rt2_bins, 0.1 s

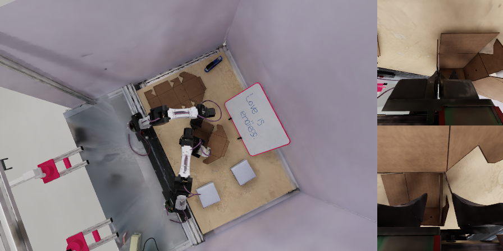R 283 4 46, 42 -41 -81, -75 -66 -5, 69. L 322 126 64, -17 -17 -97, 66 -75 2, 2. Camera 236 43 1490, 4 8 -100, 89 -45 0

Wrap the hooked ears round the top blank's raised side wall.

0 128 128 128 128 128 128 56 128 128 128 128 128 128 255
